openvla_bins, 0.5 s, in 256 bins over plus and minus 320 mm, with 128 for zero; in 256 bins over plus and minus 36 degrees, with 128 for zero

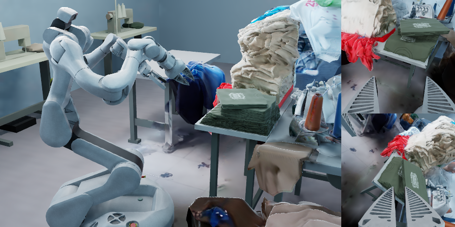R 96 -166 1986, 57 39 72, 74 -62 -25, 25. L -37 -170 2287, 76 62 21, -3 35 -94, 119. Base. Camera 806, 0 -94 -34

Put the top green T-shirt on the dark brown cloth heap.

128 128 128 128 128 128 55 128 128 128 128 128 128 253 137 129 129
